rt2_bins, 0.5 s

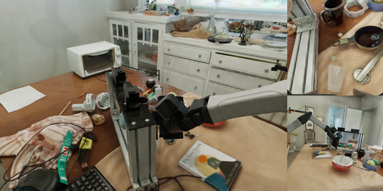R 566 182 77, 71 -23 -67, -46 -87 -19, 68. Camera 229 575 576, 64 -58 -51, -67 -74 -1

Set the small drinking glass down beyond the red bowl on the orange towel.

0 146 127 103 128 129 129 22
